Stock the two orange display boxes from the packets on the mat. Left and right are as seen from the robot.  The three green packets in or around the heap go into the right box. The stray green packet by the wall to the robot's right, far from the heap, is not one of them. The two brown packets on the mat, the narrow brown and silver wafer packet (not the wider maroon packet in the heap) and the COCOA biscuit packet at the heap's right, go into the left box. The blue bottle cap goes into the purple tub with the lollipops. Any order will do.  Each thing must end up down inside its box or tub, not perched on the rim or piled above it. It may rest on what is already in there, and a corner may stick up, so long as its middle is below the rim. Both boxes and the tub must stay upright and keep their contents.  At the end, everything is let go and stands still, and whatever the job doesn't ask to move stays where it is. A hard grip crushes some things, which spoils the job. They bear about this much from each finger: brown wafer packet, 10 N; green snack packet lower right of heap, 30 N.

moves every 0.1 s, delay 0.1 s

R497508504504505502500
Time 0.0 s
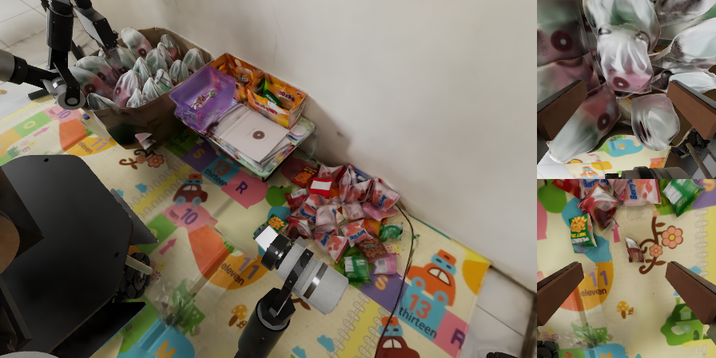C560 R515677294515597519569503428075e486671231 L355659470498600497573499432074e322652437

R495517508509509503500
R491528511513513506490
R488535513516518508490
R486539514518519511488
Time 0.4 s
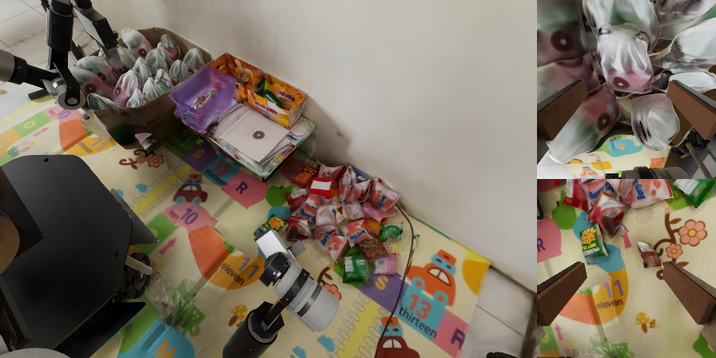C560 R513685299514593533555520419068e472677226 L355659470498600497573499432074e322652437

R485540514519519513490
R485541514518518514489e434508484
R485542515518517515491e438503490
R486539513516516515489
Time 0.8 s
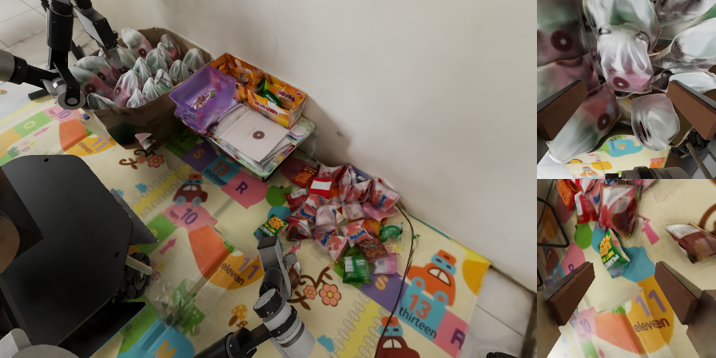C560 R508702306510582556524553419053e444682220 L355659470498600497573499432074e322652437

R486536513515514516491
R489526510512510512493
R492519507508507509495
R496510504504504505500
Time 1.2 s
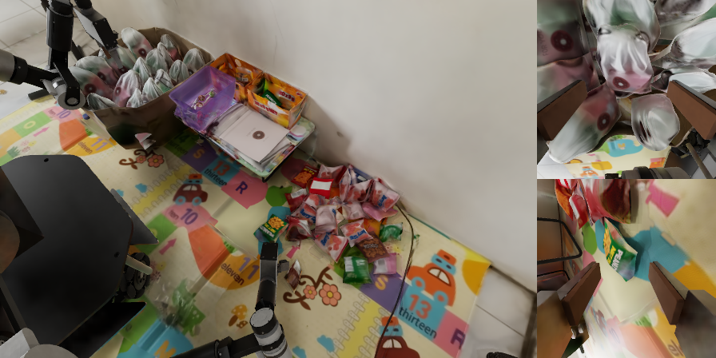C560 R503716312507571570497571429043e426682221 L355659470498600497573499432074e322652437

hold
hold
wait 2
R502511505507500499500
R503523510513499498500
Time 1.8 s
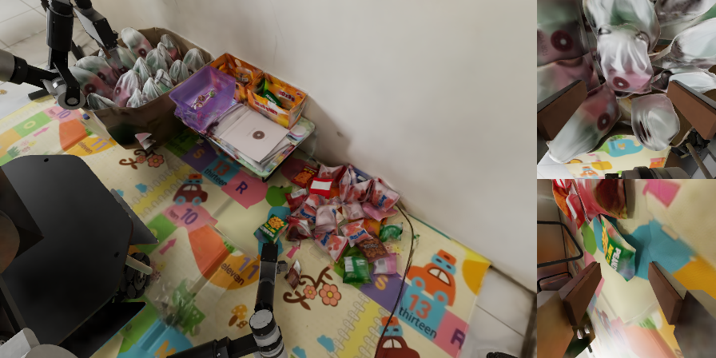C560 R503718313507567574494574433042e423682221 L355659470498600497573499432074e322652437

R500525509512500499500
R500521508511500500500
R500511511506500500500
R501502514
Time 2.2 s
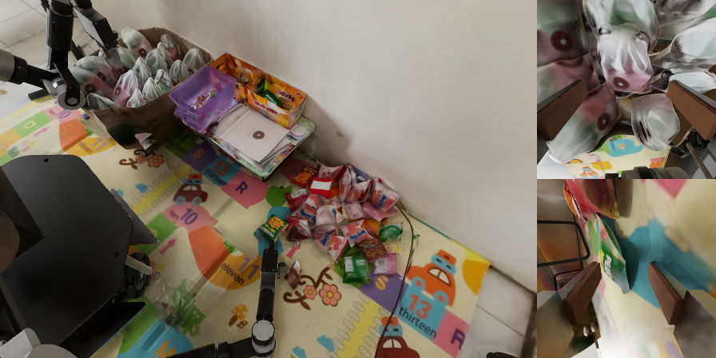C560 R504727317508554584496584446042e420681222 L355659470498600497573499432074e322652437

R501500516
R502500516
R501499515
R501499514
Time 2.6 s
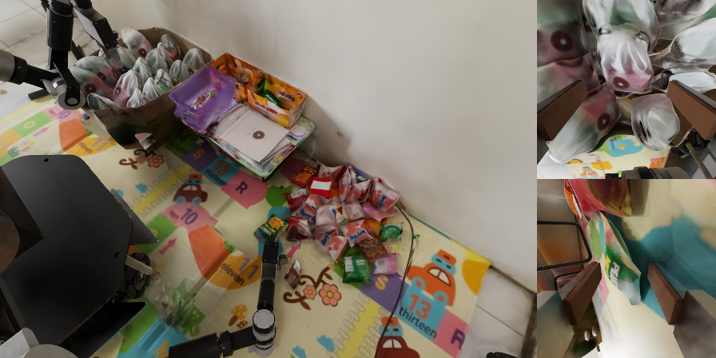C560 R504727324508553584496585447042e421681226 L355659470498600497573499432074e322652437

R501500507500500500484
R500501501500500500484
R500503498500500500479
R500504496500500500482
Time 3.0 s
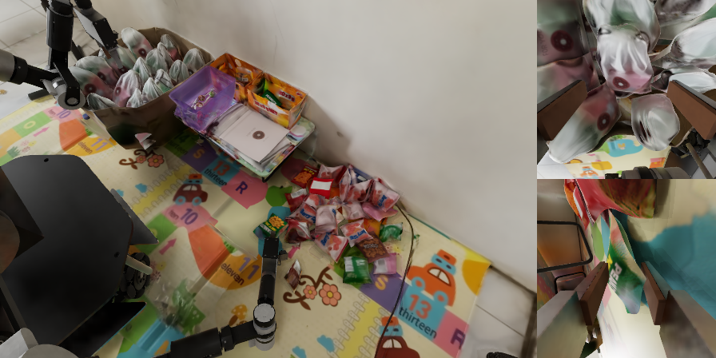C560 R504728326508553584496585447023e422681228 L355659470498600497573499432074e322652437

R499503496500500500483
R499503497500500500487
R500503497500500500494
R500502498500500500494
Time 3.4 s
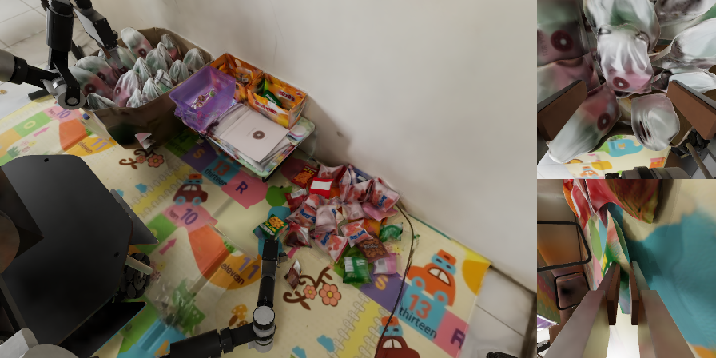C560 R504729325508553585496585447007e421681227 L355659470498600497573499432074e322652437

R496498491500500500494
R492494483
R492483484493500501495
R492473486487500502496
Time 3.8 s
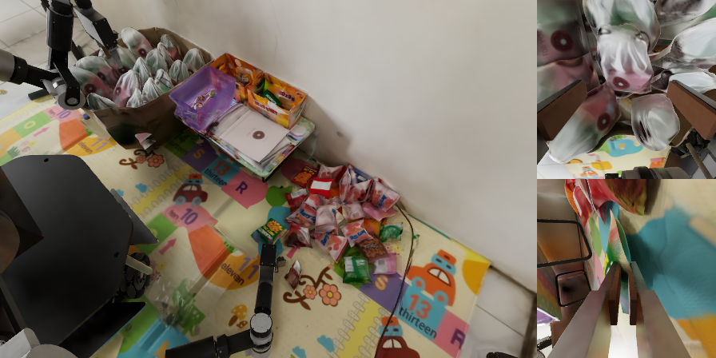C560 R502726320508555583495584445005e420681225 L355659470498600497573499432074e322652437

R497462494481500501496
R501455502475500501496
R504459505479500500497
R505465506484500500497
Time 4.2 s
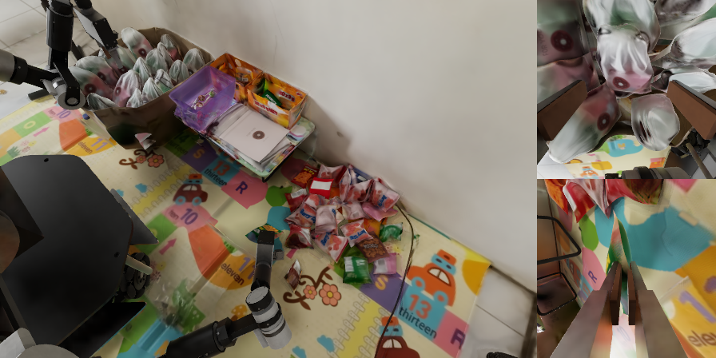C560 R500711317505579562492562422005e429682229 L355659470498600497573499432074e322652437

R503481504492500500497
R503494503
hold
hold
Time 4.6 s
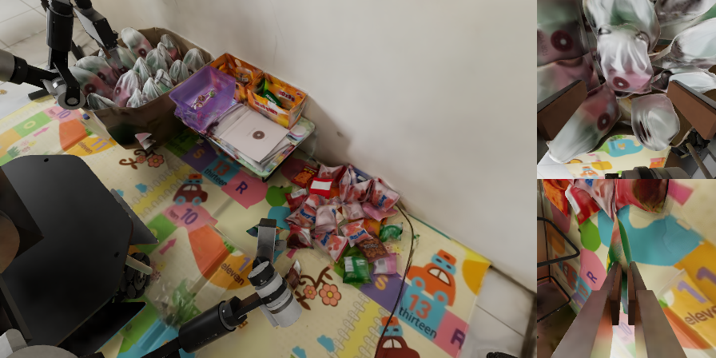C560 R500704319505585553492553416004e439682237 L355659470498600497573499432074e322652437

R505489504500501501497
R509478509501502502497
R515464516502502503497
R518454519502503505497
R521449522503504505497
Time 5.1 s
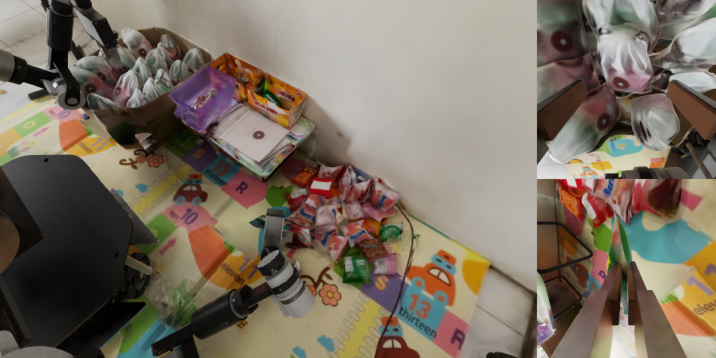C560 R505692323502584554487554417004e448680246 L355659470498600497573499432074e322652437

R521447523503504505497
R521447524503504505497
R520448526504504505497
R518450530503504506497
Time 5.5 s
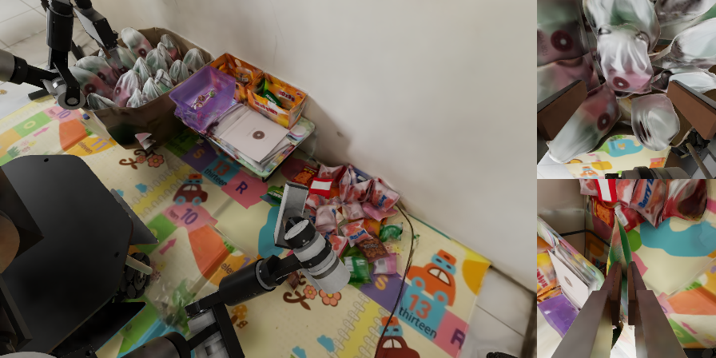C560 R513670333498582557477555420004e465671265 L355659470498600497573499432074e322652437

R516452535503504506497
R513457541503504506497
R511461545503504507497
R507467550503504507497
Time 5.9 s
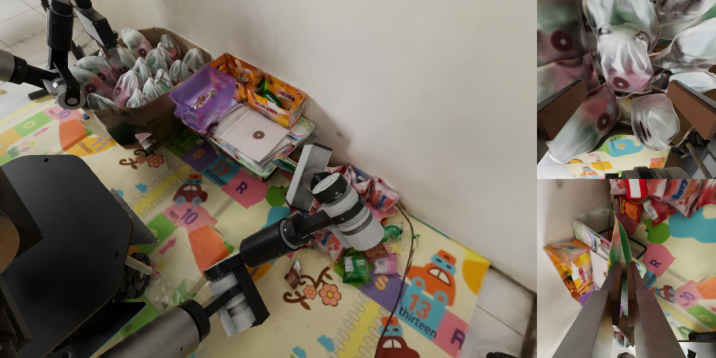C560 R520651349493579560466555424004e476656283 L355659470498600497573499432074e322652437

R503473554503504507497
R499480556502503507497
R497485557502503506497
R495489557502503506498
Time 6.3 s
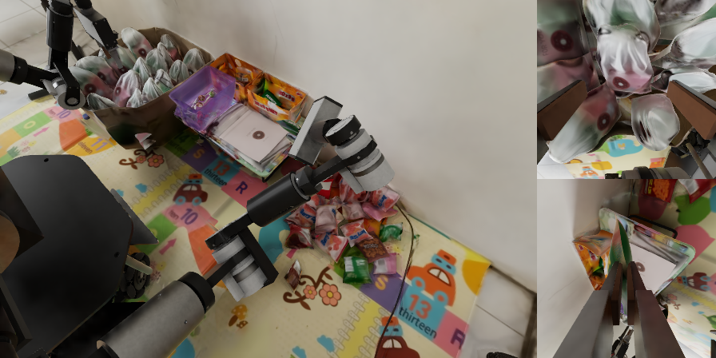C560 R521640374489576564456554428004e477643297 L355659470498600497573499432074e322652437

R493493558502503507498e501477517
R493494558502503507498e504476515
R493495557501503506498
R493495554501502506498
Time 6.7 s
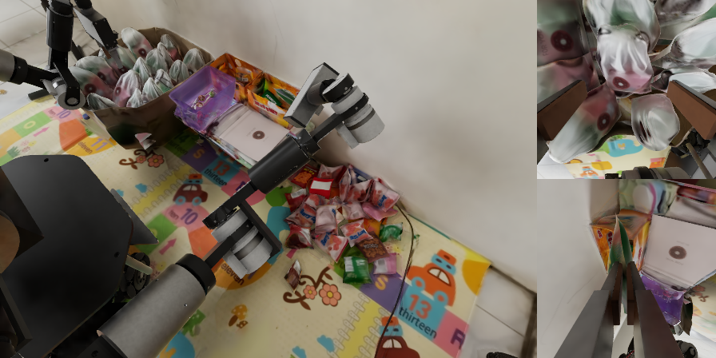C560 R519638400485573567446551433003e477631305 L355659470498600497573499432074e322652437

R493494550501502506498
R495495538501502504498
R496496526501501503498
R498498513e506493500
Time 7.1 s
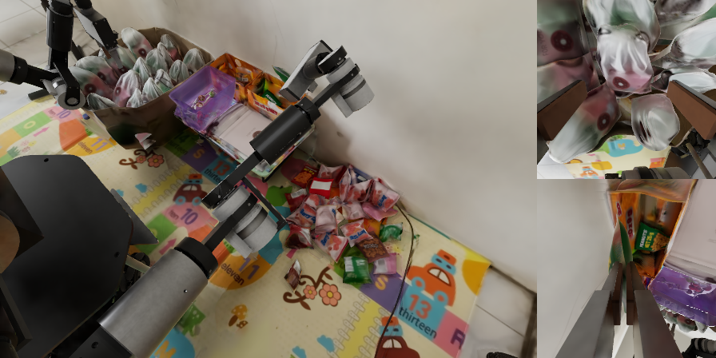C560 R516636419482571569441548435003e479620311 L355659470498600497573499432074e322652437

R499499503
hold
hold
hold
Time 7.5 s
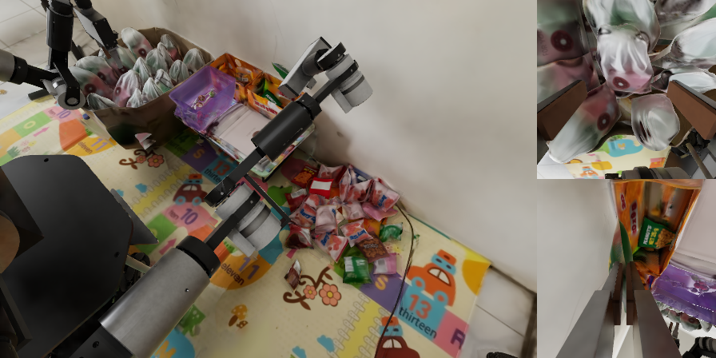C560 R516636421482570569440548436003e480618311 L355659470498600497573499432074e322652437

R499512500498499500499
R499524500496499500499
R499530499496500500499
R498534499495499499499
R498535500495499499499
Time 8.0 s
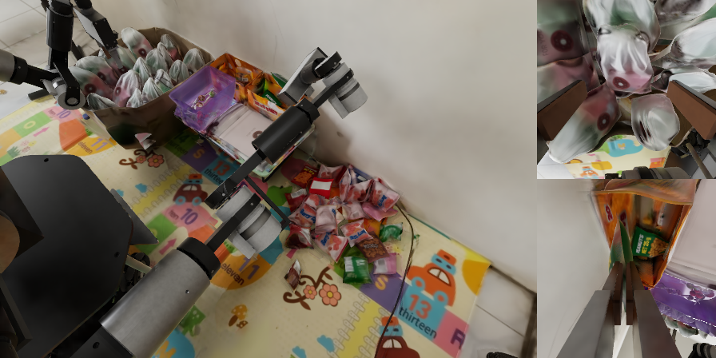C560 R515646421481574565441544433002e480620310 L355659470498600497573499432074e322652437

R498533500496500500499
R498528499
R500522499
R501511501500500500523
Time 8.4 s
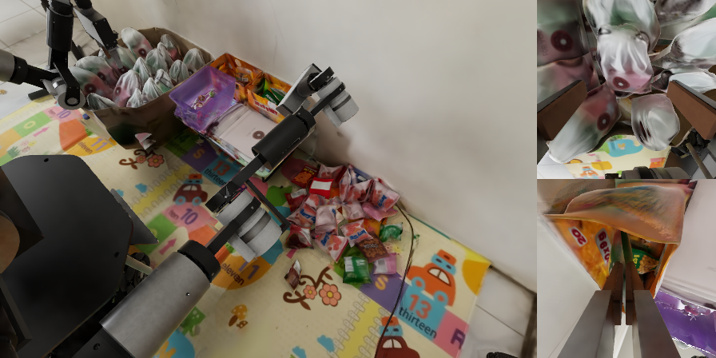C560 R515659421482577561441541431002e481621309 L355659470498600497573499432074e322652437

R502501503500500500523
R503498503500499500508
R503498502
R502498502
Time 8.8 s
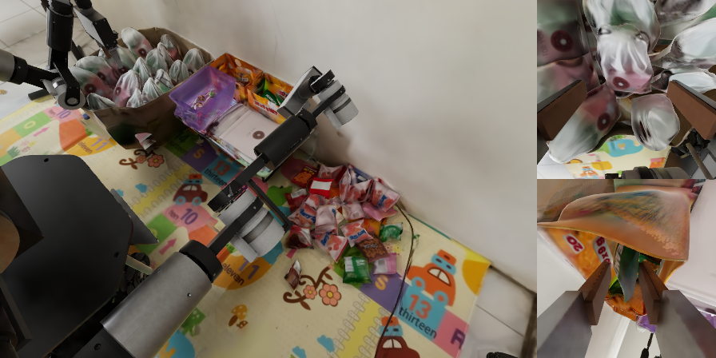C560 R516661422481577561442541430024e482620309 L355659470498600497573499432074e322652437

R500499501
hold
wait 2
R501489494
R503478489
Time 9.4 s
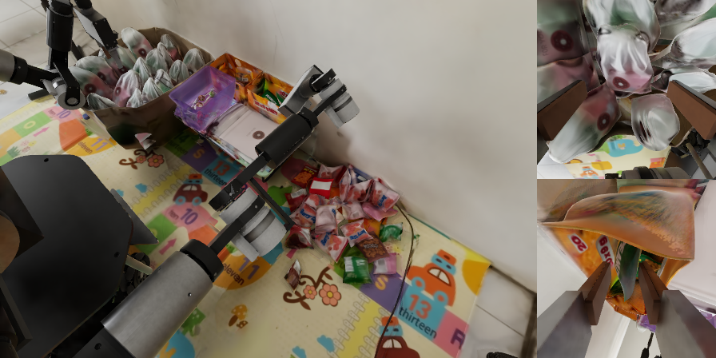C560 R516659422481577561442541430024e482620309 L355659470498600497573499432074e322652437

R506467482502501499500
R508459475503502499500
R511478461501504497500
R514497447499505494500
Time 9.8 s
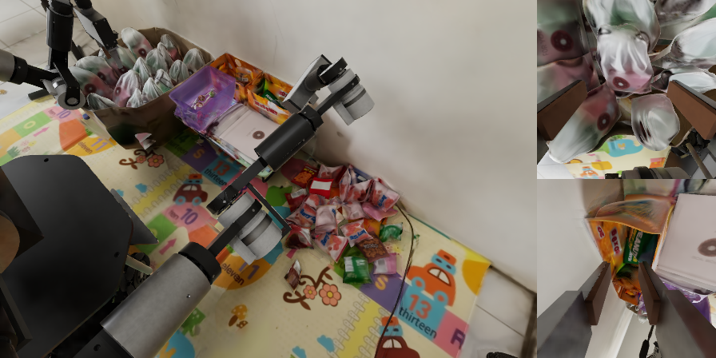C560 R519645411483576563441544432024e481625307 L355659470498600497573499432074e322652437

R515506443498505494500
R515508443498505495500e502536473
R515509443498505494500e504535471
R516510443498505494500
